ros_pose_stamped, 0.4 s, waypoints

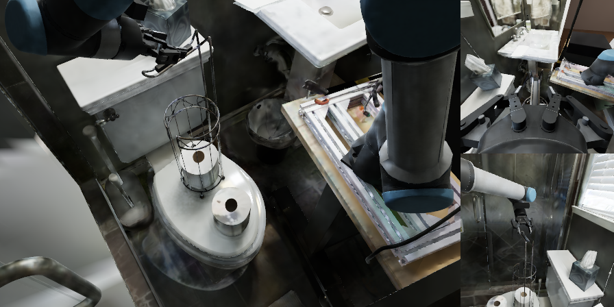R 427 300 703, 6 -81 -59, -100 -6 -2, 58. Camera -82 593 1162, 41 -37 -84, -67 -74 0
pose: {position: {x: 0.4266, y: 0.3003, z: 0.7031}, orientation: {x: 0.647, y: -0.613, z: 0.338, w: 0.304}}
gripper: {position: 0.0577}

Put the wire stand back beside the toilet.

pose: {position: {x: 0.4310, y: 0.2626, z: 0.6663}, orientation: {x: 0.649, y: -0.610, z: 0.339, w: 0.302}}
gripper: {position: 0.0517}
